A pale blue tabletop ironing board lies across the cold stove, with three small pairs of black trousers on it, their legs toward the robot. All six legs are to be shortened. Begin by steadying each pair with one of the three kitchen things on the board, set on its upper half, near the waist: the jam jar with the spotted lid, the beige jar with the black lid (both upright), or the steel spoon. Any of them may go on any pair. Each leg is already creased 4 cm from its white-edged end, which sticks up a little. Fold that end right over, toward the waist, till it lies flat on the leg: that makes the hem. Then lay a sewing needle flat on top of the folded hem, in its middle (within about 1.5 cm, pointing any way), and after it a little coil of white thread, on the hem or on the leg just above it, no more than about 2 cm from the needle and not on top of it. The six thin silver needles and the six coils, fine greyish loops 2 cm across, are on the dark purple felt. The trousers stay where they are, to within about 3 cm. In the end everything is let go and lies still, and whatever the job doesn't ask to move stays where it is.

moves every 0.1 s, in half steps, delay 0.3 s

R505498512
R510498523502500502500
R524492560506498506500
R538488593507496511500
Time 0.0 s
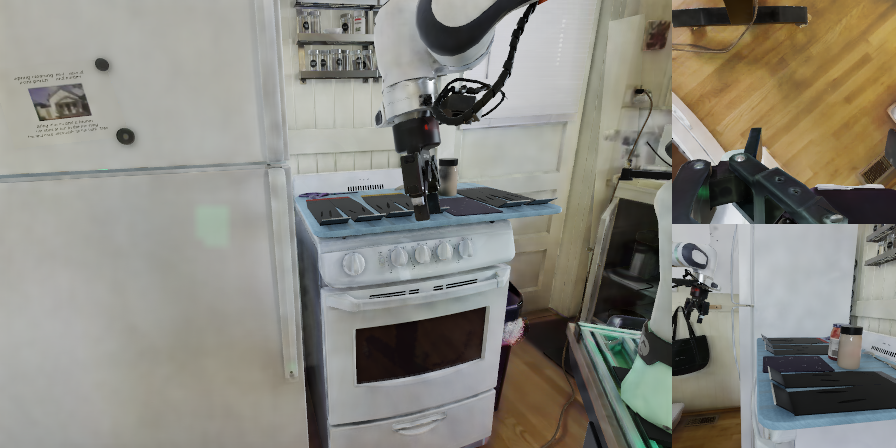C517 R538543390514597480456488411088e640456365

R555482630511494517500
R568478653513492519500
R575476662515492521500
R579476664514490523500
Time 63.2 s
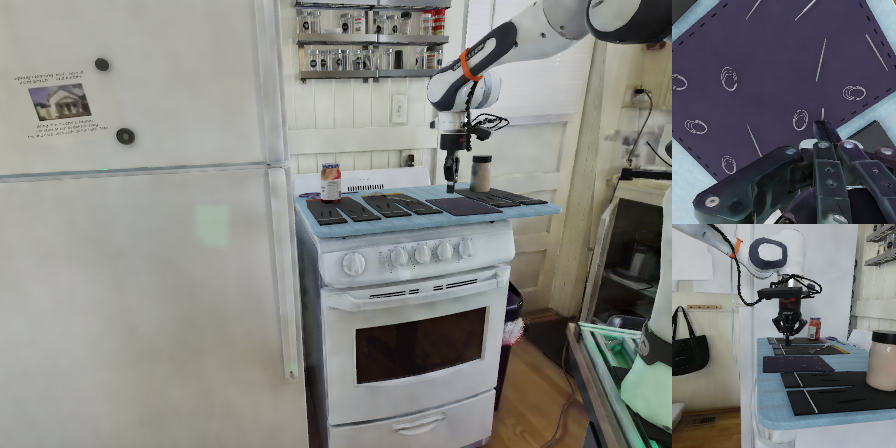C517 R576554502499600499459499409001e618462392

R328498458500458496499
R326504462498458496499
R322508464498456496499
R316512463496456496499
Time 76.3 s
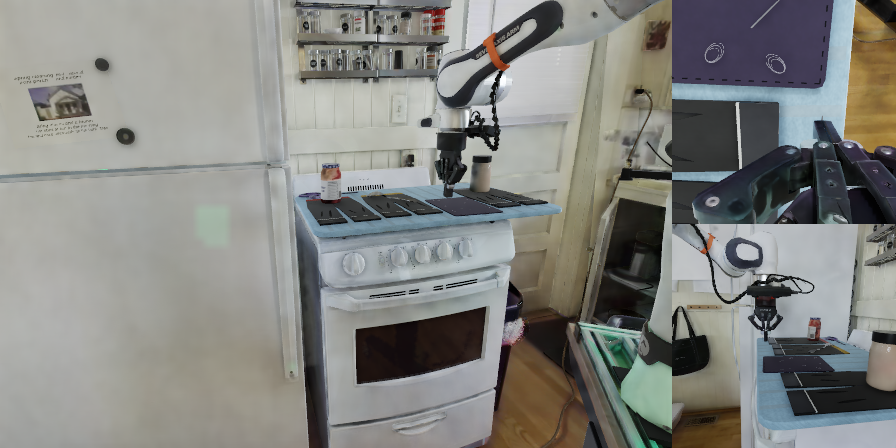C517 R571552483499600501520502402001e632457381

R313508507494498496500
R315510507494498496500
R347532508494498498500
R375554509494498498500
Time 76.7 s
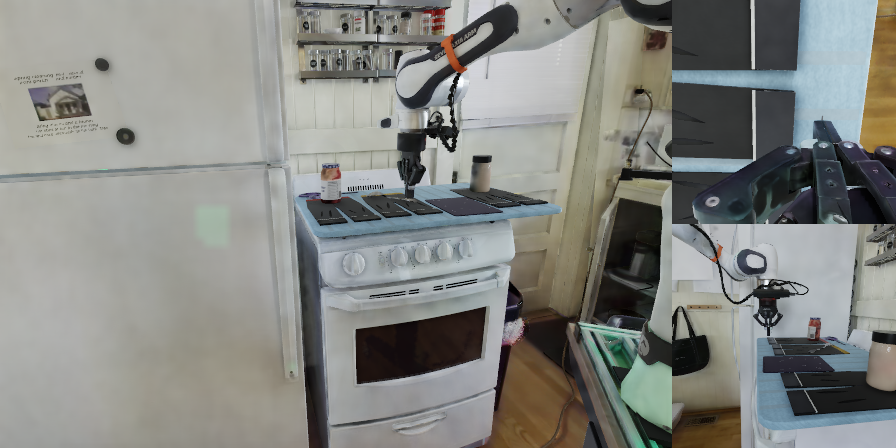C517 R541551481499600502522502403001e616461387

R419564510494500498500
R451564511
R469550510
R475540508
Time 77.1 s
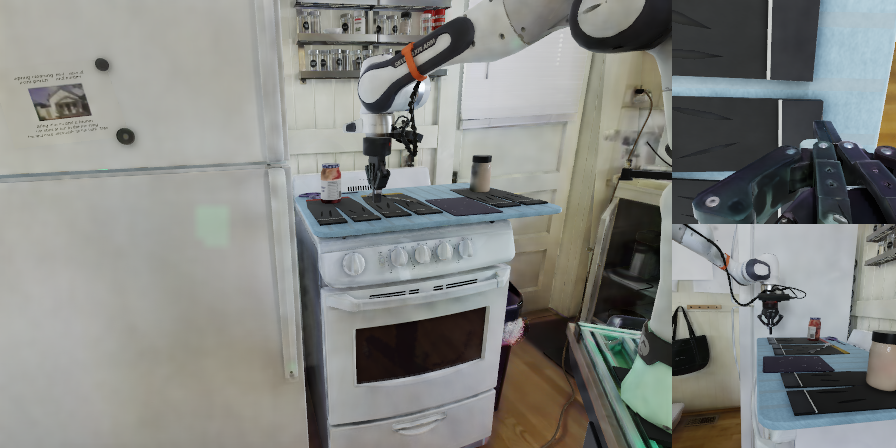C517 R523556480500600502523502403001e604467391

R478524506
R479516507
R480512505
R480512505
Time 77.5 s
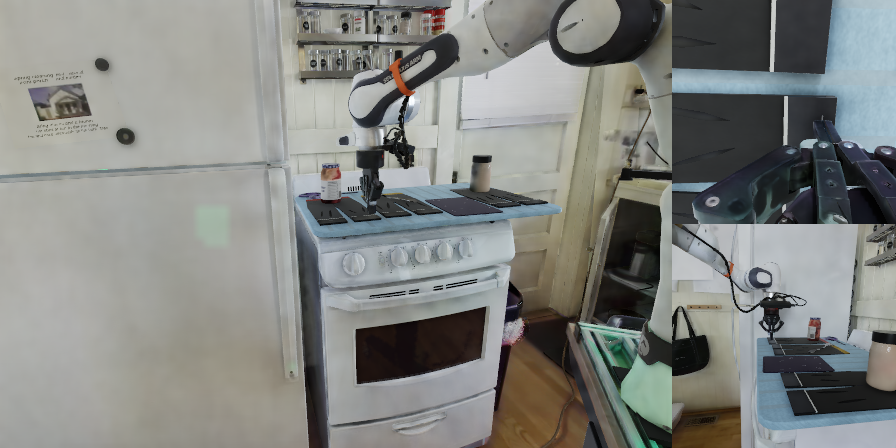C517 R521562481502600501523500403001e599470393

R480512505
R480512505
R483510507
R487508507
R493506508
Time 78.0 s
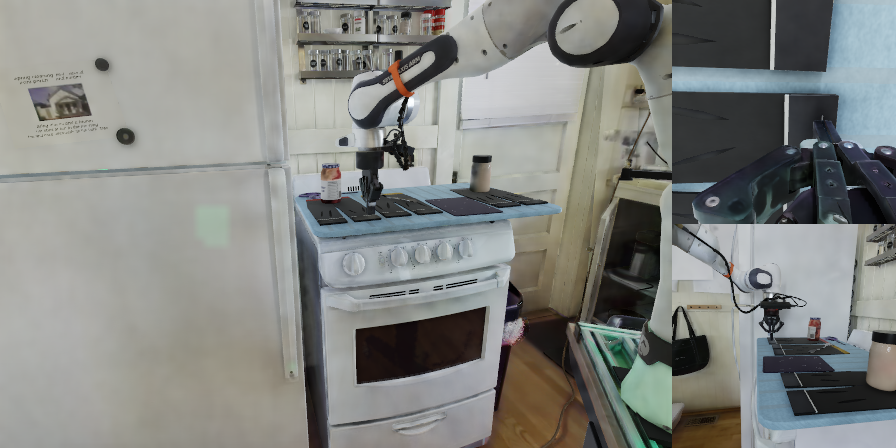C517 R520562481500600500522500403001e599470393

R500502506
R502498504
R504496502
R504496498
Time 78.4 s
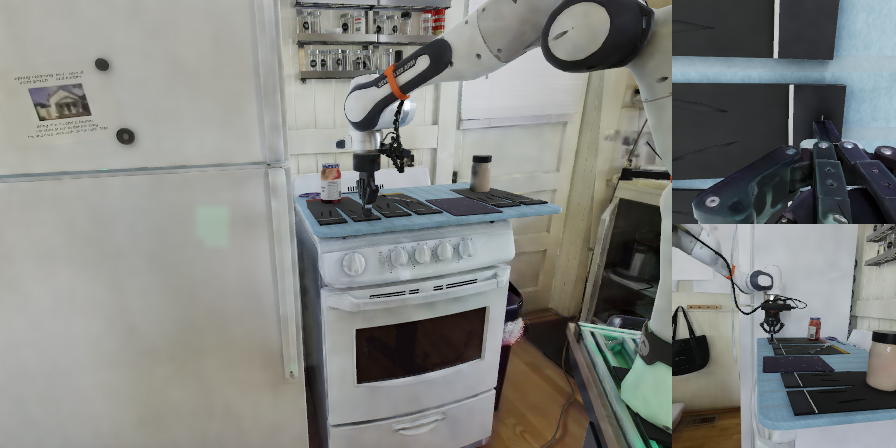C517 R519564481500600500522500402001e597471394

R504498496
R504498494
R502498494
R502498494
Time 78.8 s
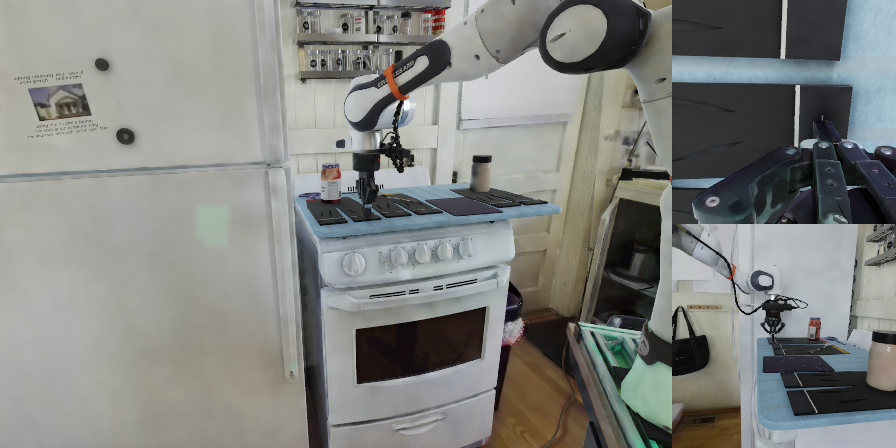C517 R519563482500600500523500403001e597472394

R502498494
R502498494
R502498494500500498514
R502498494500500498510
R502498494500500498508
R504498496
R504484498
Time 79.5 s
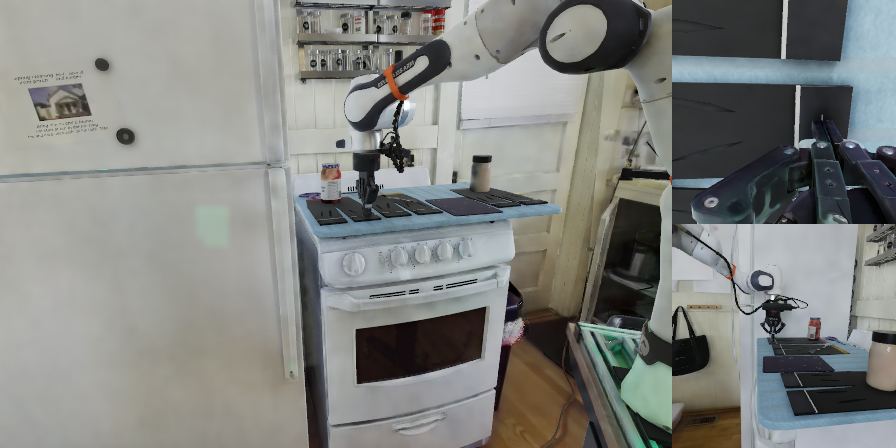C517 R519563482500600500523500403012e597472394

R504472500
R508442503
R512416507
R536418525502506500500
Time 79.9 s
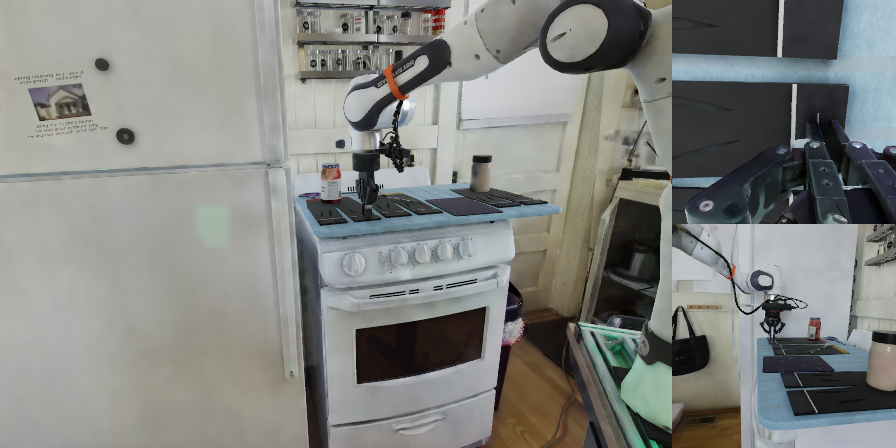C517 R519563481500600499523499403010e597471394

R563430542502510498500
R602458565502516498500
R631482583502520496500
R648496592502522496505
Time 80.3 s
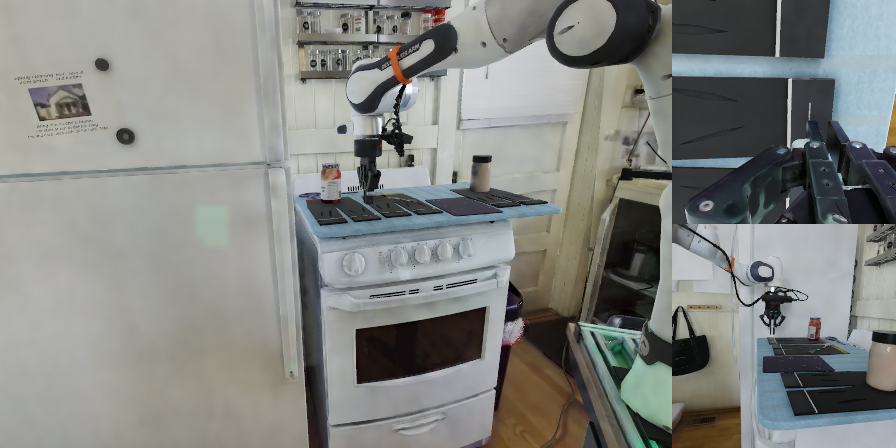C517 R522551483499600499521499402010e600469393

R656502593502522496505
R656504589502522498506
R654502587502522498500
R651500584502522498500
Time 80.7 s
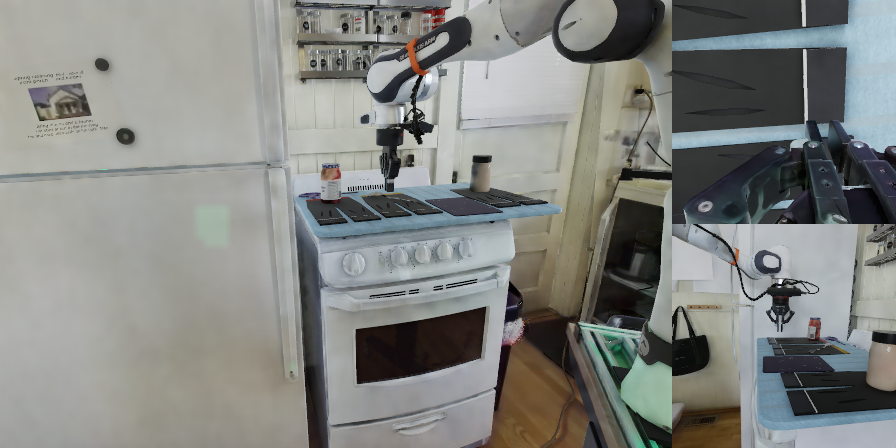C517 R538548494499600499511499401014e605468395

R649500584502522500500
R633506577502520500500
R619512572500518500500
R580538556500514500500
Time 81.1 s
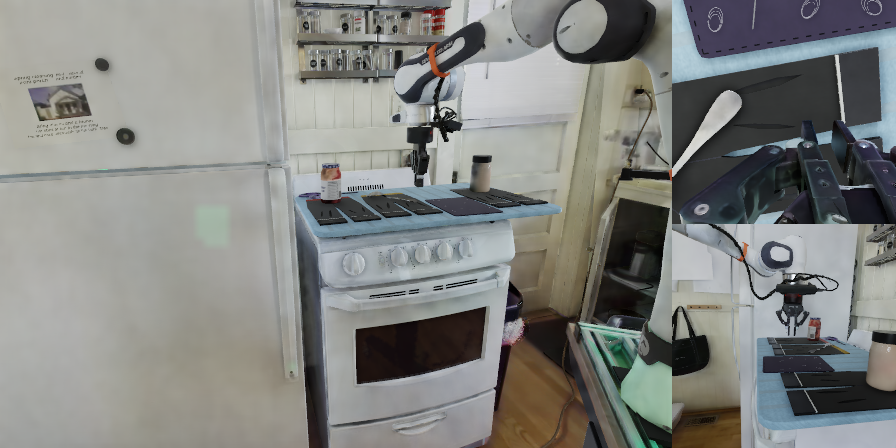C517 R565548510501600500497500400018e611467399

R549560543500510500500
R518568531
R500568524
R493550520
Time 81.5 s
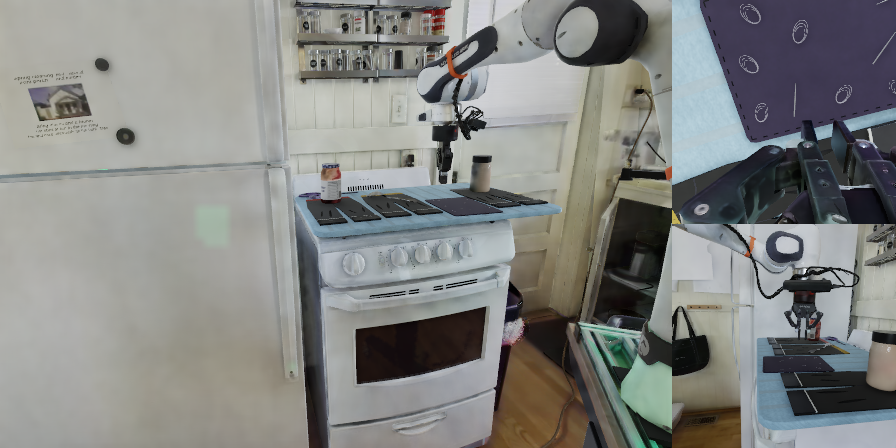C517 R581549517500600499489499401018e613468402

R493532518
R493516516
R493510514
R493508512
